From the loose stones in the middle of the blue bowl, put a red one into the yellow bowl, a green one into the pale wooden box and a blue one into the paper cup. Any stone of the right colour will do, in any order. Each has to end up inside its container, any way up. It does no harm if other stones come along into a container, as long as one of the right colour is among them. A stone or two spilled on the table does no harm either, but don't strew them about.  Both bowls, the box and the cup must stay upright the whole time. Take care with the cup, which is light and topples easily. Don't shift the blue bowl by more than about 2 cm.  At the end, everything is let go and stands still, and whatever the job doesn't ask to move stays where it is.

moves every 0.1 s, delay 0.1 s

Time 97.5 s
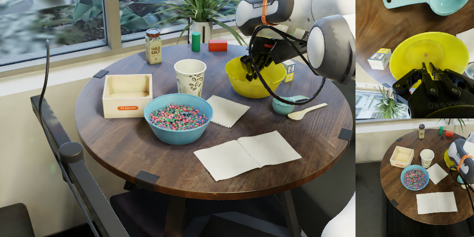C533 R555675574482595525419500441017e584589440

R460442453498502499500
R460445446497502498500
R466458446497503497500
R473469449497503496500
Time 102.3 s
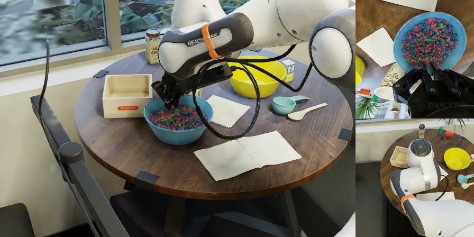C533 R499671524484596524417500445017e574574415

hold
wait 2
R502502490
R505504480
R506505474
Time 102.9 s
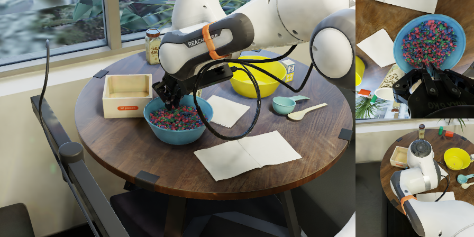C533 R499671523484596524417500445017e575574413

R507505471
R505506478
R503508486
R501509493
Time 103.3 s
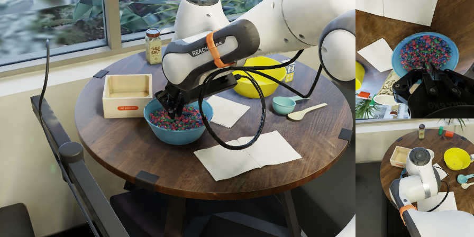C533 R501673516485596524417501444017e576572410

R499510497
R498510499
R497510500
R497511501
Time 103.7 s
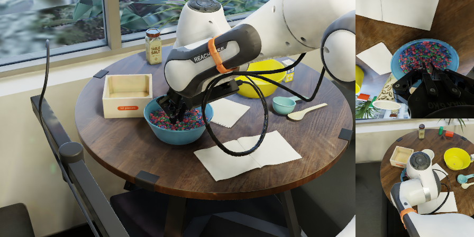C533 R502676515485596524417501444017e576572409

R496513502
R496511503
R496509503
R496506504
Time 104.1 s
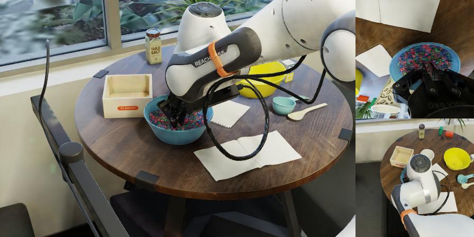C533 R502678514484596524417500444017e576572409

R496505504
R495504504
R495504504
R496504504
R496503504
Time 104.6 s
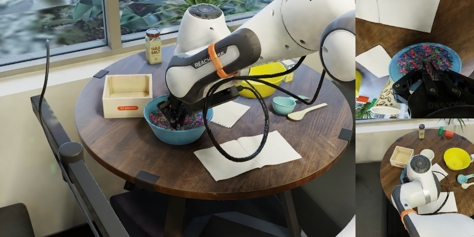C533 R502678515484596524417500445017e576572410

R497502503
R497502503
R497502502500500500484
R498502501500500499484
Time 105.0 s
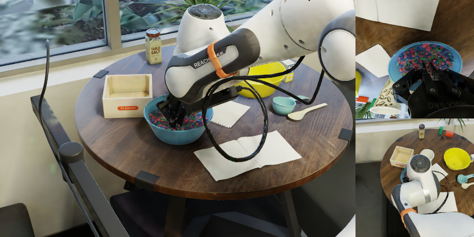C533 R501679515484596524417500445015e576572410

R499502500500500499486
R499502499500500499495
R499501499500500500495
R499501499500500500495
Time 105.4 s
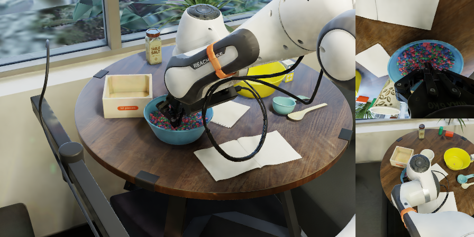C533 R501679516484596525416500445006e576573411

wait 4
R500494499
R500488499
R498478503
R498468506
R496460516
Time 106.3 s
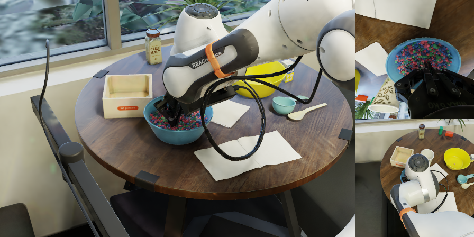C533 R499676516483595525417500445006e575573411

R495456524
R492459530
R490464534
R494476526
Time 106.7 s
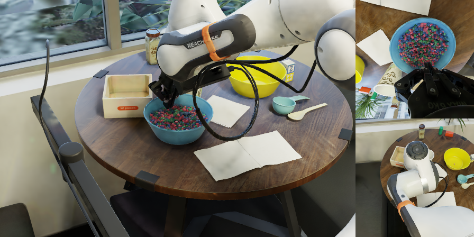C533 R496666523483595526416500445006e575574413

R498485517
R503491509
R506492503
R507490501
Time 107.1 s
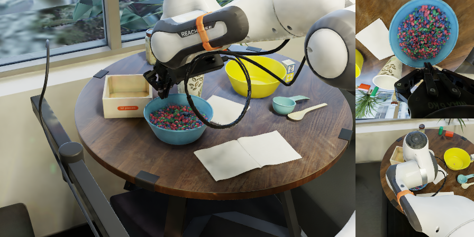C533 R493665527483595525416499446006e573575417

R508489500
R507489500
R507492499
R506495498
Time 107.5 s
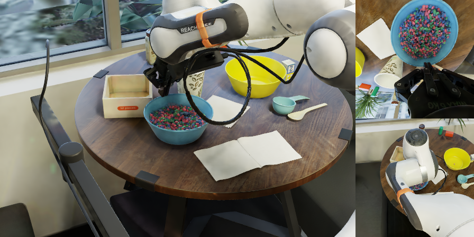C533 R494663528484596524416500446006e573575417

R505497498
R503499497
R501500497
R500502497
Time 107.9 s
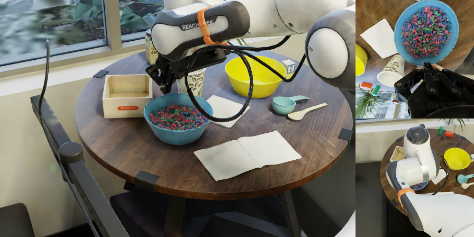C533 R495662528484596525416500445006e573575416

R500502497
R500502497
R500501498
hold
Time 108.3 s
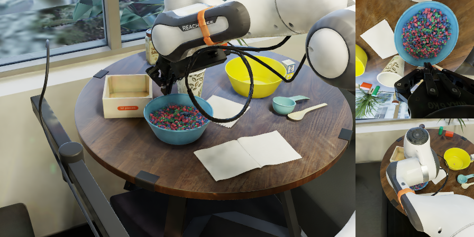C533 R495662527485596524416500445006e574575416

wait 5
R498500501
R498500501
R498500501
R488494510
R479488519
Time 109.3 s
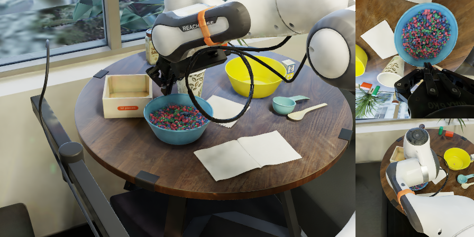C533 R495661528484596525417500445006e573575416

R476487522
R470492530499500499495
R466499535498500498495
R462503540497500498495
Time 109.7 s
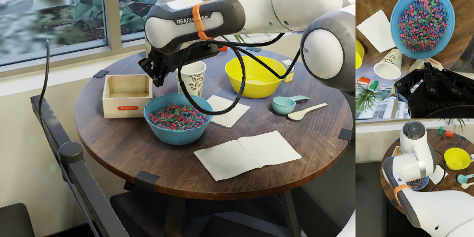C533 R488657532482595526418500443006e571578420

R468505535497501498495
R469513536498501498495
R469518537
R467522538498501498495
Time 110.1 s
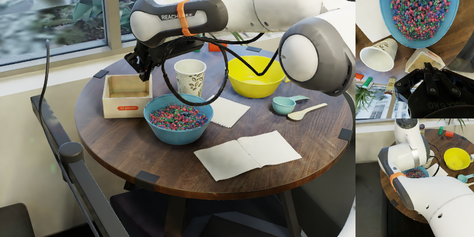C533 R478660541482595525419500441006e564586430

R472519533
R476526530
R479533528499501499495
R480537527
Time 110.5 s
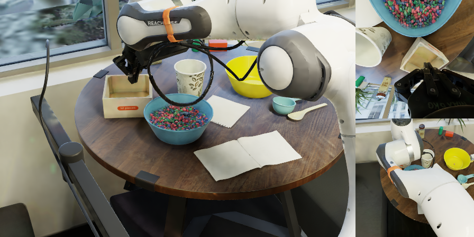C533 R472666546482595524420500440006e559594437

R484541524
R486541522
R490529518
R494516515
